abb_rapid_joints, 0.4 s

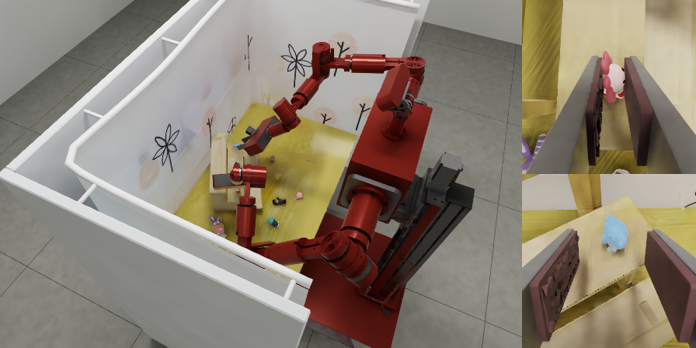R joints -8 103 1 -71 38 87 87, 522 -51 155, 69 -2 -72, -3 -100 0, 36. L joints -130 -87 138 -112 -37 103 -7, 449 133 148, 24 -41 -88, -86 -50 0, 11. Camera 35 825 1302, 25 -54 -80, -91 -42 0
T_ROB_R: MoveAbsJ [-8.0,103.0,1.0,-71.3,37.7,87.4,86.8], vmax, fine, tool0;
T_ROB_R: g_MoveTo 35.6;
T_ROB_L: MoveAbsJ [-129.7,-86.5,137.8,-111.9,-37.1,102.6,-7.4], vmax, fine, tool0;
T_ROB_L: g_MoveTo 10.7;

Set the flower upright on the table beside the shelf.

T_ROB_R: MoveAbsJ [-4.7,101.5,10.7,-62.6,53.8,83.0,60.3], vmax, fine, tool0;
T_ROB_R: g_MoveTo 50.2;
T_ROB_L: MoveAbsJ [-131.7,-87.4,137.4,-112.2,-38.5,104.5,-8.5], vmax, fine, tool0;
T_ROB_L: g_MoveTo 0.0;
